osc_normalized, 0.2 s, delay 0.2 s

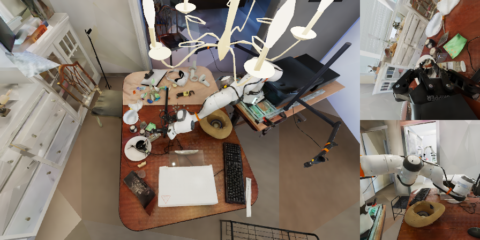R 940 -31 140, 79 -44 -42, -55 -20 -81, 44. Camera 991 578 1195, -24 -49 -84, -90 43 0

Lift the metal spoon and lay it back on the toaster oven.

[0.000, 0.008, -0.016, 0.000, 0.000, 0.000, 0.91]
